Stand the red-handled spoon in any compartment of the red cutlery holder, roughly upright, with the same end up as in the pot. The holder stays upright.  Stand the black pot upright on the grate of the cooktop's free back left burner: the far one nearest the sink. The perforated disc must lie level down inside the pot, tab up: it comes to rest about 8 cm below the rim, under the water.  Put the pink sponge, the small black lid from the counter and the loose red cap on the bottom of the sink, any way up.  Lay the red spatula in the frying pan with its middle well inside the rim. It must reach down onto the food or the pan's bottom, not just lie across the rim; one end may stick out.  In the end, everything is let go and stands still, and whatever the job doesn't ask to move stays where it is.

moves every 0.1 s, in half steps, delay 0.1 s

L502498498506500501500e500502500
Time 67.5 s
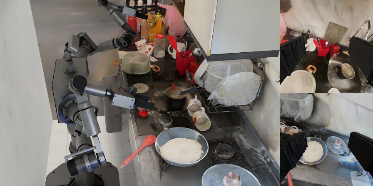C534 R513687518592537514526471408072e465708461 L507688755591538518529472409072e487704715

L513488494519504505500e502508498
L526482486536510514500e504516499
L540482474552514520500e507524497
L557484460563520526500e507536495
L574494443572526531500e507542495
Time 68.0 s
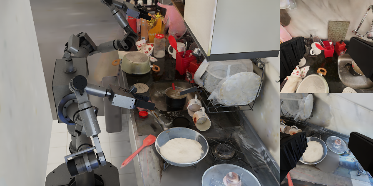C534 R513687518592537514526471408072e465708461 L517684749587543523519514403072e488709714

L586514426577532538500e507548493
L597542412578538546500e505552493
L602574400575544552500e503554492
L599606396570548555500e503556494
L586640398564548560500e501558494
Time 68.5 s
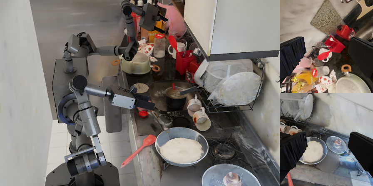C534 R513687518592537514526471408072e465708461 L543699723574561528464572441072e489723712

L569666409555548563500e497556493
L547680420543546563500e495554493
L524682435533540560500e495548495
L505674452526536557500e494544497
L491656466519530549500e492538497
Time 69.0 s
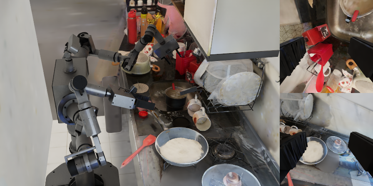C534 R513687518592537514526471408072e465708461 L554748703543585531412547494072e488736711

L483628477514522541500e494532497
L484592485508514529500e494520497
L489548494504508515500e496512497
L496514497e500504500
hold
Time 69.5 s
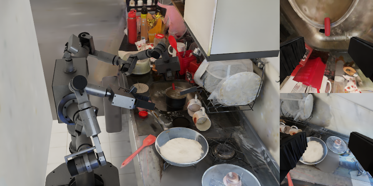C534 R513687518592537514526471408072e465708461 L551769699526591533403525509072e487743710

hold
hold
L502496500
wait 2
L504510501500502500461
L506522501500504500461
L506526503500506502487
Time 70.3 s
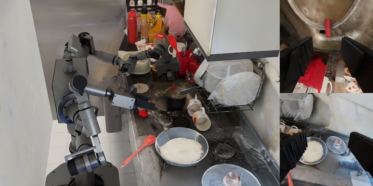C534 R513687518592537514526471408072e465708461 L552771699527591533404525510037e487744711

L507526505
L507526505500504500500
L505520505e503508523
L505520505e505504523
L507520507
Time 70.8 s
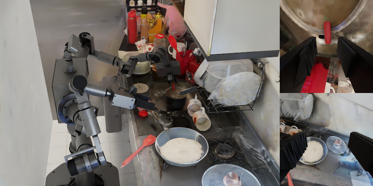C534 R513687518592537514526471408072e465708461 L554777700528591532404525514034e487747714

L505522507
L505522507
L503512505500502500467
L502504502500502500467
L500502500500500500490
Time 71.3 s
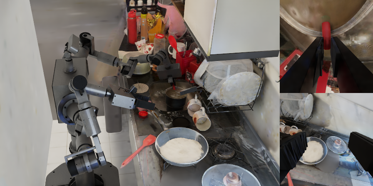C534 R513687518592537514526471408072e465708461 L555782701528591531404524515011e487749716

L500500500500500500490
L500500500500500500490
L500480500
L500462500
L502434500
L502414498e512428500
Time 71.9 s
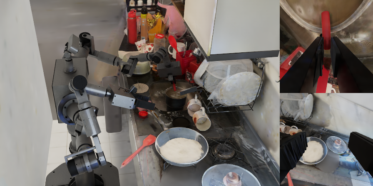C534 R513687518592537514526471408072e465708461 L555774701528591532404524515011e488743715

L502404498e510416498
L502398502
L503396509502502498490
L502396516507504497490
L502410541515510496490
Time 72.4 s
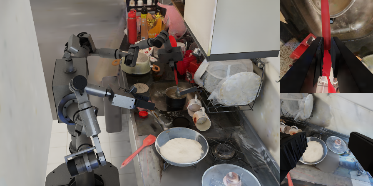C534 R513687518592537514526471408072e465708461 L555748703529590533405525517011e489725715

L505422561521516495490
L505436570525518494490
L505442574526520492490
L505446576526520492490
L505444576525518494490
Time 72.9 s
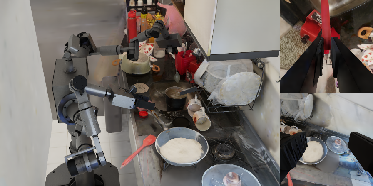C534 R513687518592537514526471408072e465708461 L556729721542578546411523540011e490719724

L505444576527518494490
L505444576527520494490
L505450572523518493490
L504452567521516493490
L502466551517512496490
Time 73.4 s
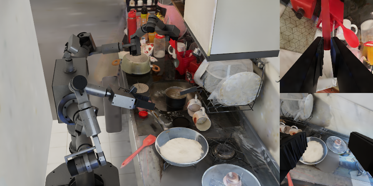C534 R513687518592537514526471408072e465708461 L557715741555563555422515561011e491718738

L501476535510506498490
L500488516506504499490
L499496504
hold
hold
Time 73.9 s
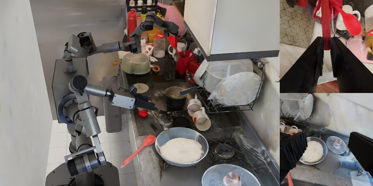C534 R513687518592537514526471408072e465708461 L557712746557560556424513564011e490717745

L506496503500502498490e499498504
L521482509505506497490e495488517
L538466518511514494490e491474533
L549454526515518492490e485468546
L553452536517520493490e479462556
L556454545517522495490e472460563
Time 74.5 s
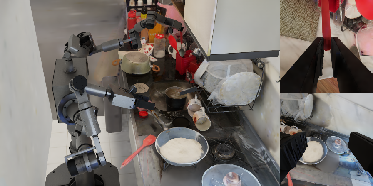C534 R513687518592537514526471408072e465708461 L569703750569550552435509576011e487712753

L554464555515520496490e468460562
L548472556514518498490e467466560
L538482558510514500490e465470553
L528490555506512499490e468478548
L521496546504508499490e474486536
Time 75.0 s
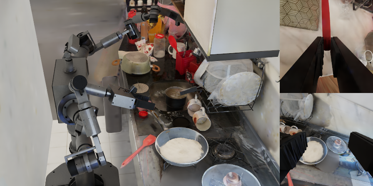C534 R513687518592537514526471408072e465708461 L582697764578543544450501587011e479704767

L512500530e485492520
L502498510e495496507
hold
hold
hold
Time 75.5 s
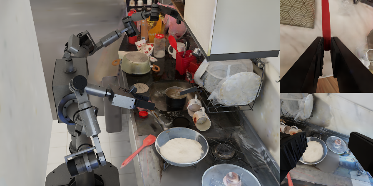C534 R513687518592537514526471408072e465708461 L583696767579543544451501587011e476702771

hold
L502512502502502502490
L505524505
L505528505499500504490
L503522505
L506520503499500504490
L508526503
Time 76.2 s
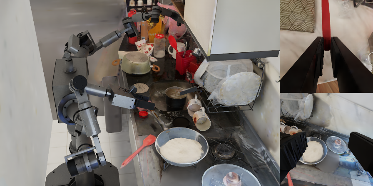C534 R513687518592537514526471408072e465708461 L584702768578545543452499588011e477704772

L506528503499500504490
L505528505
L506522503499500504490
L504524503
L505524505499500504490
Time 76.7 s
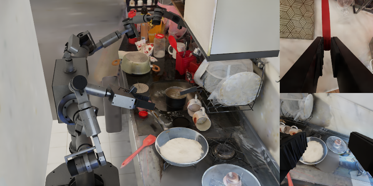C534 R513687518592537514526471408072e465708461 L586709769577548543452498588011e477706773

L505528505
L505528505499500504490
L505524505
L506522503499500504490
L506526503499500506490
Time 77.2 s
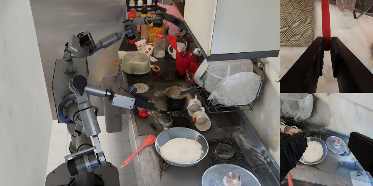C534 R513687518592537514526471408072e465708461 L587715770575551542452497588011e478708773

L506526503
L506526503497500504490
L505524505
L505522505499498504490
L506526503499500506490
